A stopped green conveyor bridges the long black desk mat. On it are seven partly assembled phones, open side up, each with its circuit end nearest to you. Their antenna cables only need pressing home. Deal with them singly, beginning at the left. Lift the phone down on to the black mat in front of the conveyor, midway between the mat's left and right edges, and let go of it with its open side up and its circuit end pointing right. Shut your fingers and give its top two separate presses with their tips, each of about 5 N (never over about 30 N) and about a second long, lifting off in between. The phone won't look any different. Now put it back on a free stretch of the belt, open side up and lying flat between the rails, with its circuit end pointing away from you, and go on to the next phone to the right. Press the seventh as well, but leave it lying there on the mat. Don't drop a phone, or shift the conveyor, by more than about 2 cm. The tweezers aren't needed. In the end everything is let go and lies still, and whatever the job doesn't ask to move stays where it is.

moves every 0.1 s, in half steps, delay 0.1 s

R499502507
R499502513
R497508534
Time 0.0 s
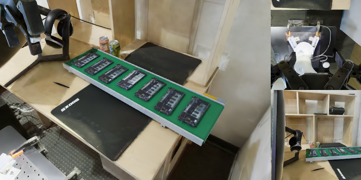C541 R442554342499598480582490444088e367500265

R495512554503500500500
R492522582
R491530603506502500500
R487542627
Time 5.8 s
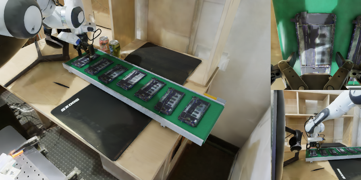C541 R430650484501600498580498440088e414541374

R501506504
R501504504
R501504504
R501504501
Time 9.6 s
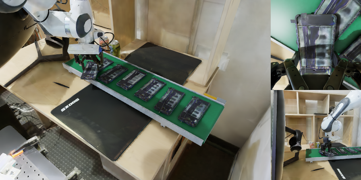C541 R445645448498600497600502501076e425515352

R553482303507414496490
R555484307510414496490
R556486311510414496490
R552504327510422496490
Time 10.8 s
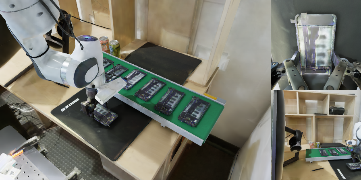C541 R462657386498600496560504580076e431501326

R512520528508502497490
R516514530508502494490
R517512528508502494490
R516510527508504494490
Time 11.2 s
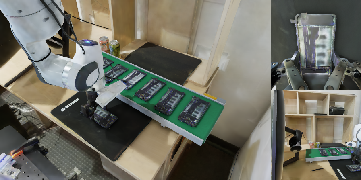C541 R461660386498600497559504581076e433502328

R514512525507504496490
R514510525507504496490
R514508528507504496490
R514508528507506496490
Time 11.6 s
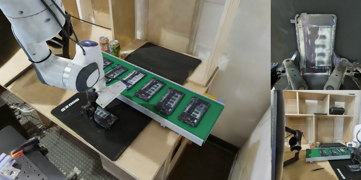C541 R461661386498600497559504581076e434503328

R514508528507506496490
R513508527507506496490
R513508527507506496490
R512506523506504497490
R510506518506504497490
R510504518506502497490
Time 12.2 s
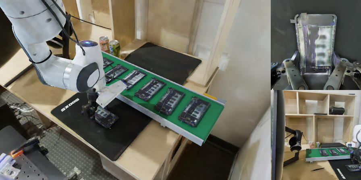C541 R462661387499600498559503580076e434503329

R510504518506502497490
R507504513
R507504513
R507504513
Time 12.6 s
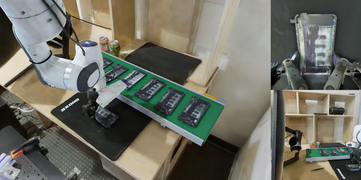C541 R462661388500600498560502580076e434503329

R507504513
R507504513
R507504513
R507504513
R507504513
R507504513
R507504513
R503504506504502501514
R500504500504502501513
R500488500504502501513
R500470497503502500507
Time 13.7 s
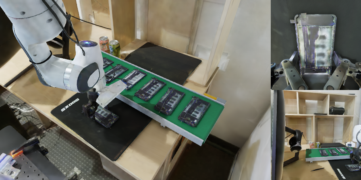C541 R462661388500600499560501580085e434503329

R500466497503520500500
R499464496503538500500
R499470493500576500500
R494478492500608500500
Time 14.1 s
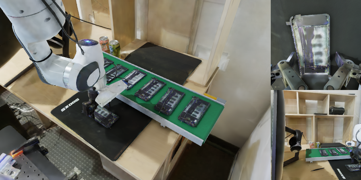C541 R463660390500600500569500572088e433503329

R493482490499632499500
R491484492499644499500
R493482493499652499500
R493480493500656497500
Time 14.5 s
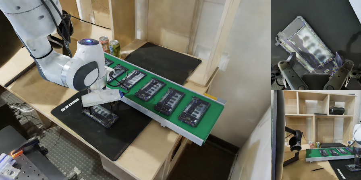C541 R464660390499600500599501515088e430502332

R494480492501636499500
R493480490501614499500
R493482487501574499500
R491482486500542500500
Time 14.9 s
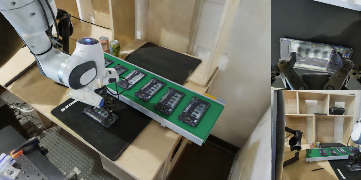C541 R464659391500600499587500451088e426502335

R490484485500520500500
R490484485501510501500
R490484485501506501500
R490484485
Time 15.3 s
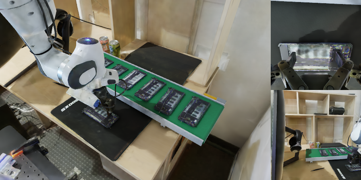C541 R464659391500600499581499441088e425502336

R490484487
R493488490
R494492494
R497498497
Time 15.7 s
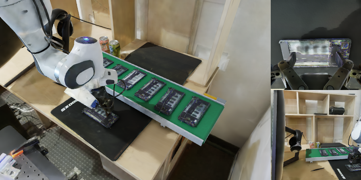C541 R463657389500600500579500439088e424500334

hold
hold
R500504503
R500504503
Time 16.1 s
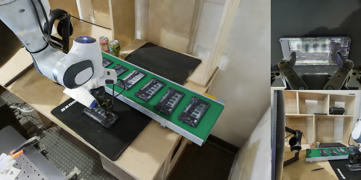C541 R463657389500600500580500439088e423500333

R500504503
R500504503
R500504503
R500504503
R500504503
R500504503500500500460
R503506503500500500460
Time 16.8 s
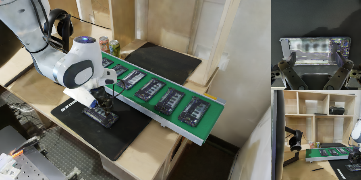C541 R463657389500600500580500440087e423500333

R503506503500500500460
R503506503500500500460
R503506503500500500460
R504506504501500499460
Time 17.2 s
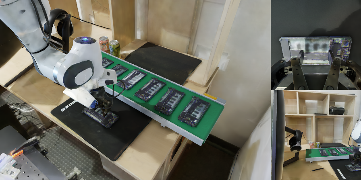C541 R463657389500600500580500440053e423500334

R504506504501500499460
R503506503501500499461
R503506500500500500470
R503506500500500500479
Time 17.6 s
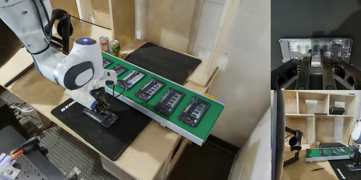C541 R463658389500600500580500440016e424501334

R500506500500500500488
R499508499
R499508496
R497508494
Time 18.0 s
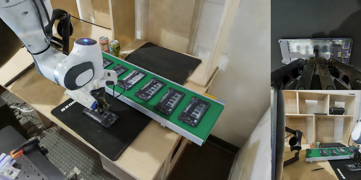C541 R463658389500600500580500440000e424501334

R497508494
R496510493
R496510493
R496510493
R496510493
R496510493
R496510493
R496510493
R496510493
R496510493
R496510493
R496510493
R496510493
R496510493
R496510493
R499488496
R500466500
R500472500
R500480500
R500490497
R500498494
R500498494
R500498494
R500498494
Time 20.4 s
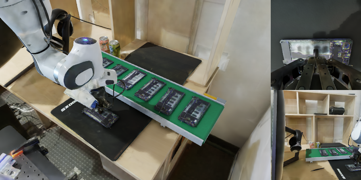C541 R463658390500600501580500440000e424501334

R501496496
R501496496
R501496496
R501496496
R501496496
R500496497
R500496497
R499496499
R499496499
R499496499
R499496499
R500496500
R500496500
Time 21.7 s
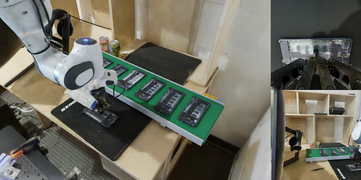C541 R463658389500600500580500440000e424501334

hold
R500502500
R500506500
R499508499
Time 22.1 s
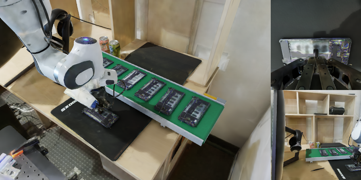C541 R463658389500600500580500440000e424500334

R499510499
R499512499
R497512497
R496514496
R496514496
R494514494
R493516493
R494514494
R496514496
R497512497
R497512497
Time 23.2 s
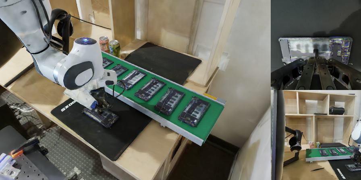C541 R463658388499600500580500440000e424500334

R497512497
R499512499
R501510501
R503508503
R503508503
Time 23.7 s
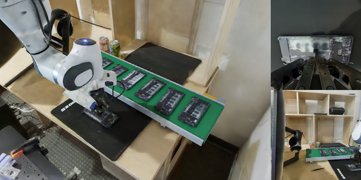C541 R462659388499600499580500440000e424500334

R503508503
R503508503
R503508503
R503508503
R503508503
R503508503
R503508503
R504486507
R507464510
R507470510
R507478510
R503492506
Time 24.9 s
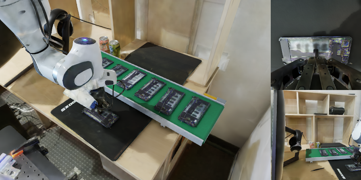C541 R463657389500600500580500440000e423500334

R501502504
R501502504
R501502504
R501500504
R503500506
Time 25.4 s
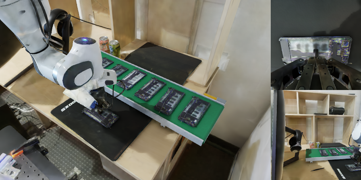C541 R463658388500600500580500440000e423500334

R503498506
R503498506
R501500504
hold
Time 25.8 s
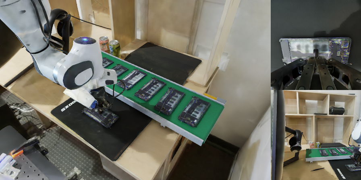C541 R463657389500600501580500440000e424500334

hold
hold
hold
hold
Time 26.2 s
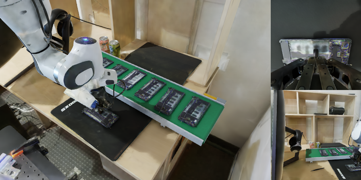C541 R463658389500600501580500440000e424500334

hold
R499496496499526499540
R499494496499550499540
R497496494499590499540
R494496494500620500540
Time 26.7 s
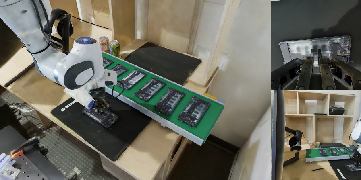C541 R463658389500600500571500429015e423500335

R493498496500640500540
R493500496500648500540
R494504494500650500540
R496510493500650500540
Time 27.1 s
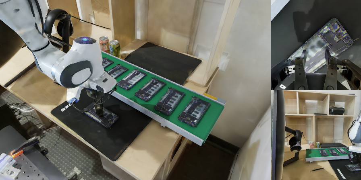C541 R463658389500600500510500401050e420501337

R497514492500628500533
R499516493499606499525
R501516493499568499516
R504516496499540499507
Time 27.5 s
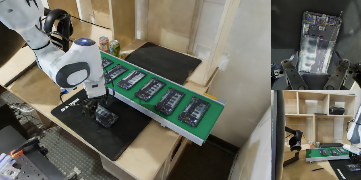C541 R462659389499600500451499413084e417501341

R506514497501522499500
R508512497501514499500
R508508497501510499500
R508506500501508496500
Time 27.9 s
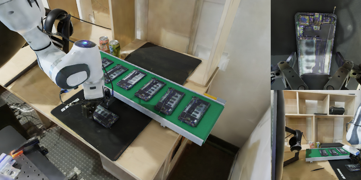C541 R462661388499600499443498418088e416502342

R507502499501508496500
R507502499503508497500
R507502499503506497500
R507502499503506497500
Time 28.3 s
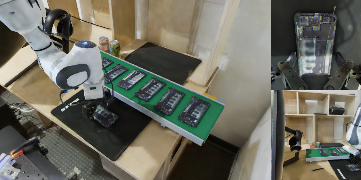C541 R462662388499600499442498419088e416503343

R507502499501504496500
R506502497
R501500499
R499500499
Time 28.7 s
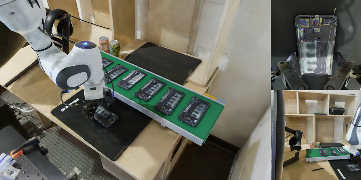C541 R463662388500600499440499420088e416503343

hold
hold
hold
hold
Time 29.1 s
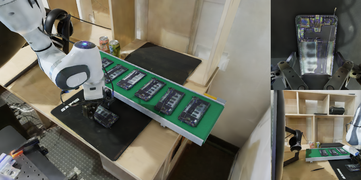C541 R463662388500600499440500420088e416503344

hold
hold
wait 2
R500498500501500501460
R500498500501500501460
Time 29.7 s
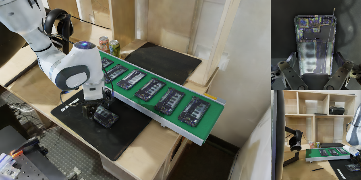C541 R463662388500600499440500420087e416503344

R500498500501500501460
R500498500500500500460
R500498500500500500460
R500498500500500500460
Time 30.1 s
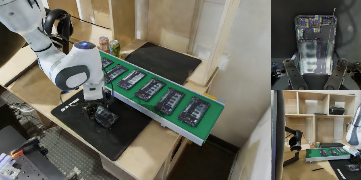C541 R463662388500600499440500420076e416503343

R500482500
R500468500
R496436510500496500490
R490410518499490501490
R474396547497478503490
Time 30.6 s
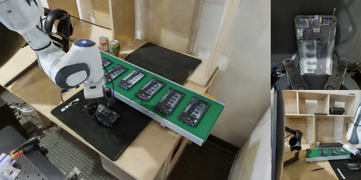C541 R464659389502600500441501419076e415501341

R464392571499466504490
R453416608497452503490
R450444633496438501490
R448474656494428500490
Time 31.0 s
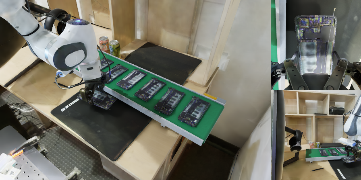C541 R459645401501600502456502410076e410497335

R449496669493420501490
R453510676492418500490
R461520680490416499490
R463524683491416497490
